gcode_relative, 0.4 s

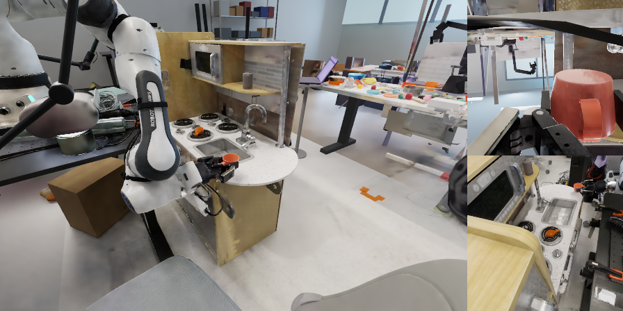R 512 -410 61, 98 18 -7, -18 98 0, 56. Camera 186 -949 447, 46 74 -49, 85 -53 0

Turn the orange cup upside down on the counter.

G91 G1 X-1.0 Y0.5 Z-1.2 A0.0 B0.0 C0.0 S15.3
